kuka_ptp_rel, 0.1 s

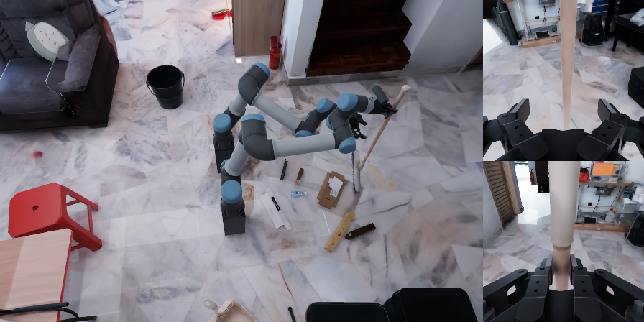R joints -184 -73 64 -150 -83 -3, 785 -144 949, 93 6 -36, 6 -100 0, 18. L joints -220 -68 82 -165 -74 -6, 739 -109 749, 82 -33 -46, -39 -92 -4, 85. Camera -50 -978 1971, 8 53 -84, 99 -14 0

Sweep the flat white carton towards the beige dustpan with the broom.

R: GRIP(0.0)
L: PTP_REL {A1 0.02, A2 -0.05, A3 -0.09, A4 0.38, A5 -0.06, A6 -0.14}
